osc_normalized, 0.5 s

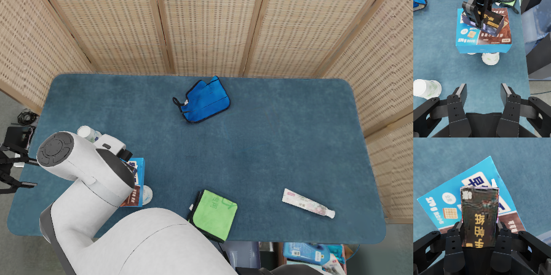R 358 268 162, 1 0 -100, -40 -92 0, 40. L 345 480 244, 3 -50 -87, -100 -7 1, 50. Camera 251 -3 873, 36 1 -93, 8 -100 2

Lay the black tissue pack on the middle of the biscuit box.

[0.000, 0.000, -0.002, -0.009, -0.003, -0.001, -0.78, 0.000, 0.000, 0.000, 0.000, 0.000, 0.000, -0.17]
